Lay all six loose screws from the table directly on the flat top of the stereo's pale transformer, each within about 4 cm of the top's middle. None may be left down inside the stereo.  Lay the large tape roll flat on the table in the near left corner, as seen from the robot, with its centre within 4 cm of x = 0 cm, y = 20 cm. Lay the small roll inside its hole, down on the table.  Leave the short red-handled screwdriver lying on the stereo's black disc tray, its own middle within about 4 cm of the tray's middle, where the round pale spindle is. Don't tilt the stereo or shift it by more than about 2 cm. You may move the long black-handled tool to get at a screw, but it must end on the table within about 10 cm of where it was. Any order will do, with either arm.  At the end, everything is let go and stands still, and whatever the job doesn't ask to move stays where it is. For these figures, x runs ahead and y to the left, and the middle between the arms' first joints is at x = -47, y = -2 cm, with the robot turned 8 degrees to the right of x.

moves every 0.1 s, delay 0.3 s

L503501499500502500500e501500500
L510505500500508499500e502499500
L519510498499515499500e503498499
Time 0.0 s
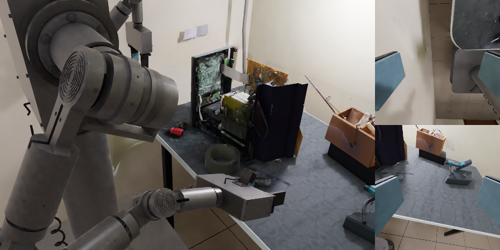C533 R547642392579538549559473424082e440617317 L453640574497600500551501414082e416614557

L526515496499520500500e505497499
L529519494500524499500e506497498
L531522493500526498500e506498498
L530524492500527499500e507497498
L528524492500526500500e508496498
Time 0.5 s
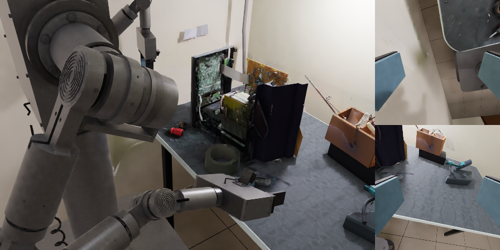C533 R547642392579538549559473424082e440617317 L462646571498600499526500403082e418613556

L524522493500524500500e507496498
L519519495500521499500e505497498
L514515496501515499500e503498499
L508509499501508500500e502499500
L503503501500503500500e501499500
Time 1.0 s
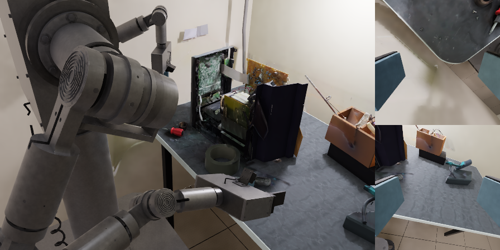C533 R547642392579538549559473424082e440617317 L477660566499600499476499403082e421612554

L501499502
L500499503
L501500503
L501500502
L500499502
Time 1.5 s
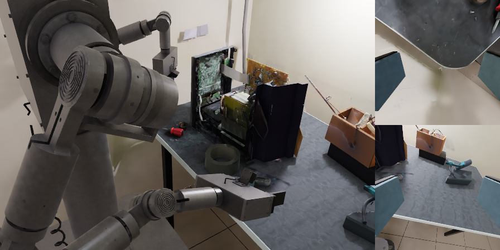C533 R547642392579538549559473424082e440617317 L480663564499600499465499406082e422612553

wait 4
L500500500500500500460
L500500500500500500460
L500500500500500500460
L500501500500500500477
L500500500500500500491
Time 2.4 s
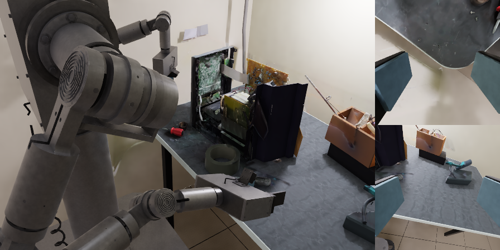C533 R547642392579538549559473424082e440617317 L480663565499600500465499406057e422612553

hold
hold
hold
L501508500e499501499
L504528500500497500500e497505497
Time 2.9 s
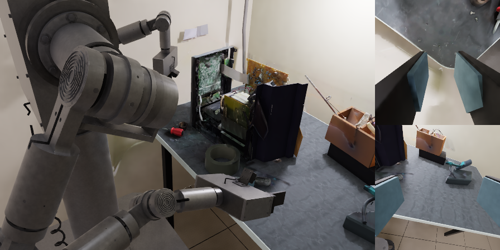C533 R547642392579538549559473424082e440617317 L480663565500600500465500406027e422612553

L504547500500495500500e495508495
L499557500500495501500e493510493
L495553500500495501500e494509493
L494535500e495506496
L496513500e498502499
L499502500
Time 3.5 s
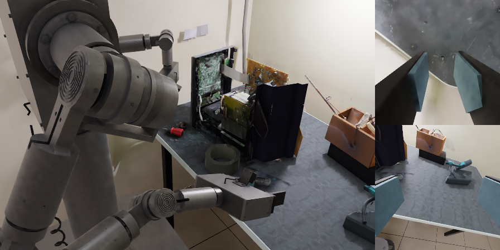C533 R547642392579538549559473424082e440617317 L482683565501600500472500404027e420615551

hold
hold
hold
L500501500500500500487
L500502500500500500487
L499502500500500500495
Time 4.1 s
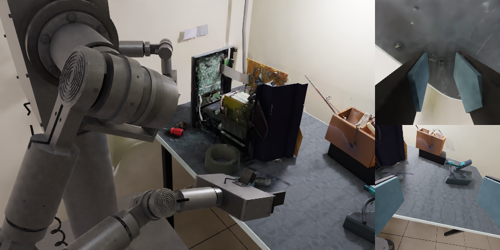C533 R547642392579538549559473424082e440617317 L480689565500600500473500404027e419616550

L499502499
L500502500
L500503500
L500503500
hold
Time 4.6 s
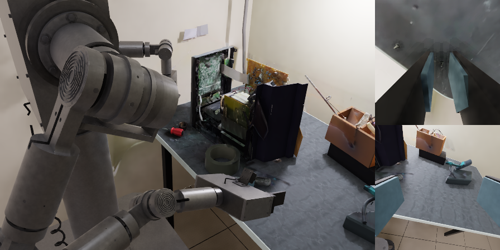C533 R547642392579538549559473424082e440617317 L480690565500600500474500404015e419616550

L500502500
L500503500
L499502500
L500502500
hold
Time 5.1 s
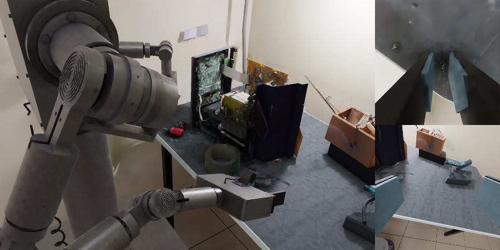C533 R547642392579538549559473424082e440617317 L480691565500600500474500404015e419616550

L500501500
L500502500
hold
L500501500
L500502499
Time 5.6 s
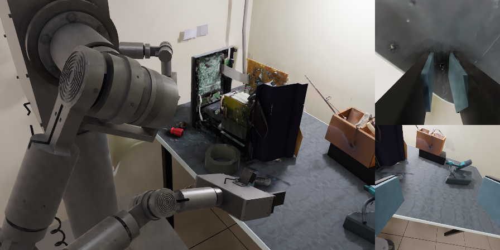C533 R547642392579538549559473424082e440617317 L480692565500600500474500404015e419616550

L500502499
hold
L500501500
L500502500
L500502500
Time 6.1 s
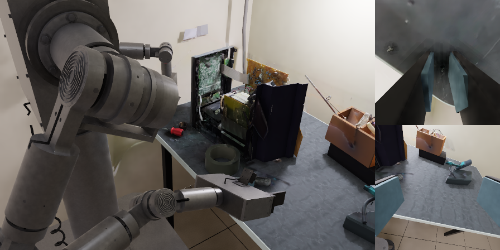C533 R547642392579538549559473424082e440617317 L480693565500600500474500404015e419616550

L500502500
hold
L500501500
L500500500
hold
hold
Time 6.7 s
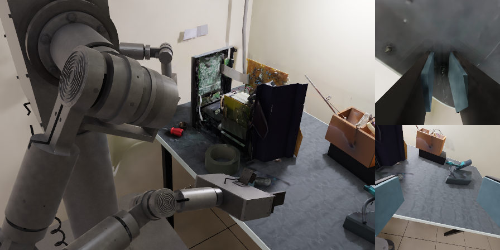C533 R547642392579538549559473424082e440617317 L480694565500600500474500404015e419616550

hold
L499499500500500500490
L499499500500500500490
hold
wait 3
L500490499500500500496
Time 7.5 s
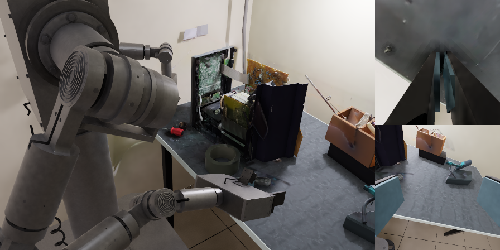C533 R547642392579538549559473424082e440617317 L480693565500600500473500404004e419617550

L501480498
L506473484500501496500
L509470471500503492508
L510471465499504491500
L511471463499503492500
L511471462499503491500
L511471461499504491500
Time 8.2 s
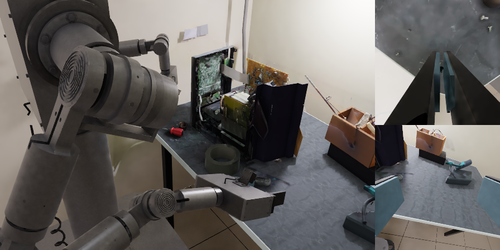C533 R547642392579538549559473424082e440617317 L483681557507600500471502404004e416620547

L511471462499504492500
L511470462499504491500
L511471462499503491500e503501492
L511471461499503491500e505499495
L510470463500504491500
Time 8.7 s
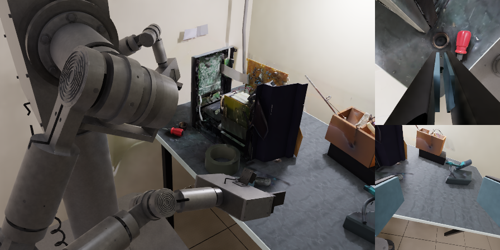C533 R547642392579538549559473424082e440617317 L488664536524597497465505406004e416624538

L511469462499504491500
L511470462499504491500
L511470462499504491500e512494491
L509474466499503493500e512493494
L508477472500503493500
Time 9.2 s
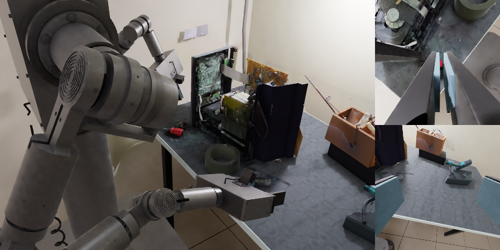C533 R547642392579538549559473424082e440617317 L494648515540592493461510409004e420623531

L505487485500502496500
L501497496
hold
hold
hold
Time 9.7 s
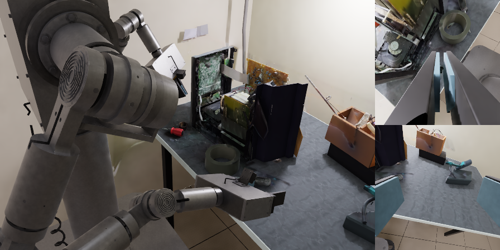C533 R547642392579538549559473424082e440617317 L497637501549587490458513410004e425621527

L508500502499497499500e503497502
L529497505497492497500e511490507
L551494511495487496500e520481512
L562492517493484494500e524475516
L562489521491483493500e522473516
L552489522492485495500e519475513
L532492515495491497500e512483507
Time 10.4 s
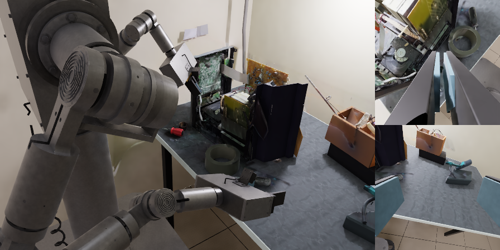C533 R547642392579538549559473424082e440617317 L513636504554584492472509404004e430616530

L511496506498497498500e504494503
L502499501
hold
hold
hold
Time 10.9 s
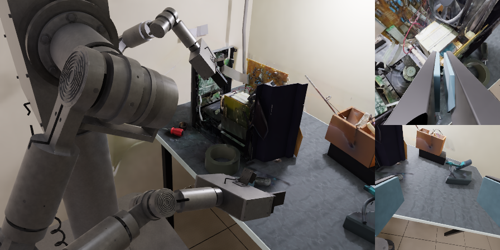C533 R547642392579538549559473424082e440617317 L532632511561579494491500400004e437607535

L505501501
L511502502
L512502502
L512502502e507487509
L512502502e508486510
L512502503
L512502502
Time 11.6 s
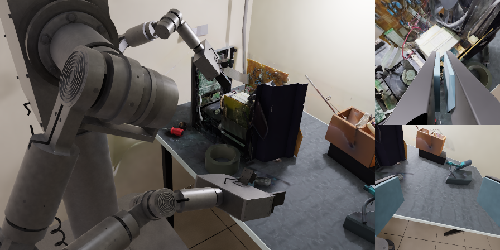C533 R547642392579538549559473424082e440617317 L536633511561579494491499400004e439605534

L512501502
L512501502
L512502501e508486503
L512502501e508485503
L512501503
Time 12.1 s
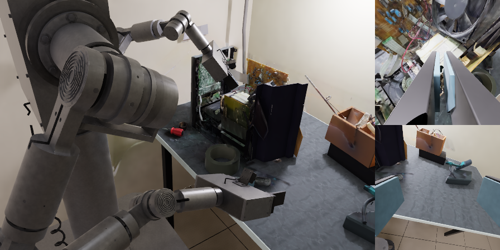C533 R547642392579538549559473424082e440617317 L543635512561579494491500400004e442599536

L512502502
L512503501
L510505501
L509507501
L508509500
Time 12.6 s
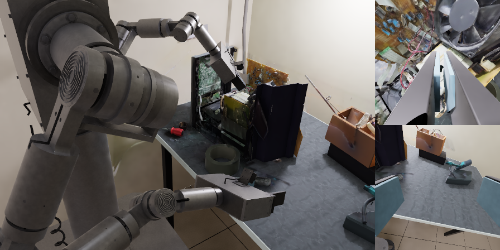C533 R547642392579538549559473424082e440617317 L550636513561579494491500400004e446593535

L506510500e504493498
L503509500e502495500
L501507501
L500503500500500500514
L500501499500500500508
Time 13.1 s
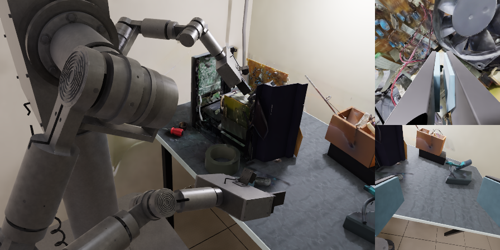C533 R547642392579538549559473424082e440617317 L554640512561579494491499400004e448590533

hold
hold
hold
hold
hold
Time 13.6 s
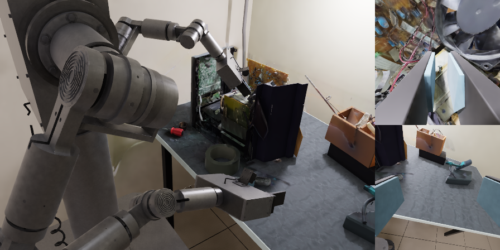C533 R547642392579538549559473424082e440617317 L554641513562579494491500400012e448590533

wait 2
L499488503501501500500
L497477506501502501500
L490472521503509500514
L483470536506515500514
L481471543507515500500
L482470542507516500500
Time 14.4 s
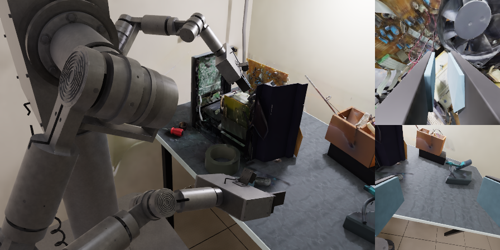C533 R547642392579538549559473424082e440617317 L553636515560579492486501401017e448588537

L481470542507516500500
L481469543506515500500
L481471543506515500500
L482470542507516500500
L481470542507516500500
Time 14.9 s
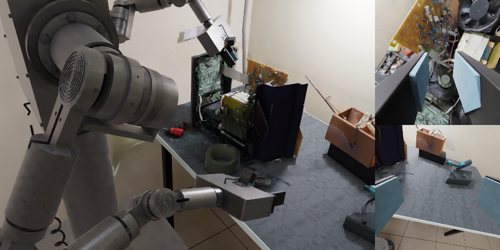C533 R547642392579538549559473424082e440617317 L542620536556581484455513411026e442580557

L481469542506515500500e494476513
L483473538506513500500e497477507
L486476530504512500500
L492486517502506500500
L499495504
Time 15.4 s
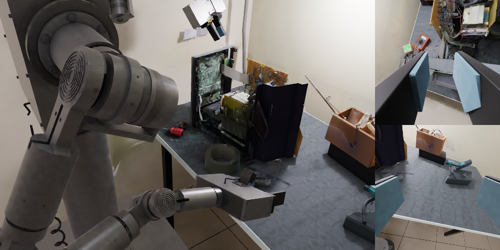C533 R547642392579538549559473424082e440617317 L532605559549584478430523432026e438567569

hold
hold
hold
L499507502501501501500e500504499
L496528508504502502500e501515498
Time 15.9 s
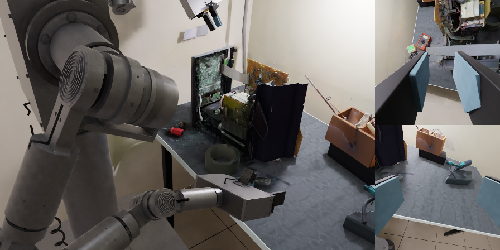C533 R547642392579538549559473424082e440617317 L529599565548584476425525438026e437561570

L491555513507504505500e499531496
L483579516509506508500e498542492
L474594515511508510500e494551489
L463605513511511512500e490556486
L453606509511513513500e486556482
L446601504510514514500e483555480
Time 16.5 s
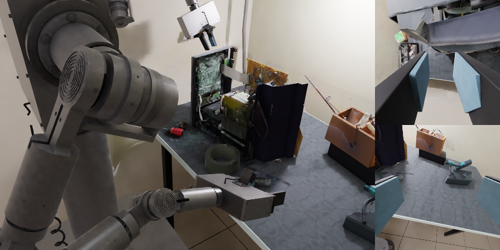C533 R547642392579538549559473424082e440617317 L524627572539591485418526448026e436575567

L444591499508514514500e482547479
L448574496507512513500e482539482
L457554495505510510500e484529485
L473531496502506506500e490518491
L490512498e496506496
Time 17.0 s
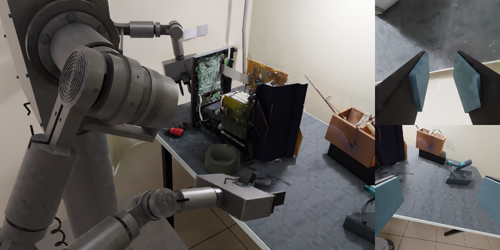C533 R547642392579538549559473424082e440617317 L497679577513599498404512476026e429601559

L499502499
hold
hold
hold
L500501500500500500488
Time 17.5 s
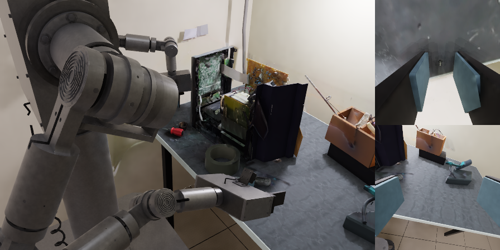C533 R547642392579538549559473424082e440617317 L488691576505600501402505483026e425609555

L501502500500500500488
L501502500500500500495
hold
L500501500
L501502500
L501503500
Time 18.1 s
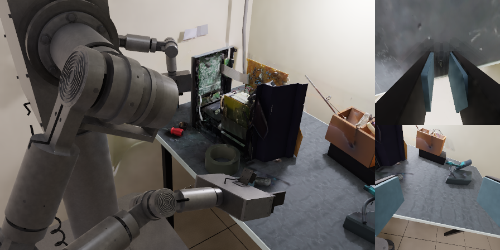C533 R547642392579538549559473424082e440617317 L488691576505600501402505483015e425608554

hold
L500501500
L500502500
L500503500
hold
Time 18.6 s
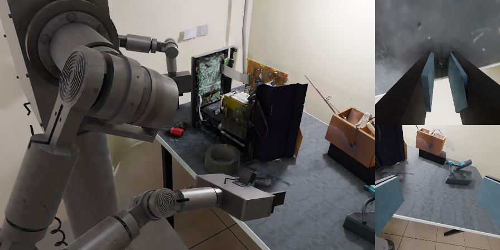C533 R547642392579538549559473424082e440617317 L488692576505600501402505483015e426608554

hold
L500501500
L501502500
hold
L500501500
L500500500
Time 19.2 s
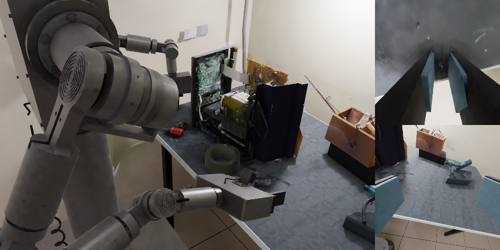C533 R547642392579538549559473424082e440617317 L488693576505600501402505483015e426608554

hold
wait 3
L500501500500500500491
L500501500500500500491
hold
hold
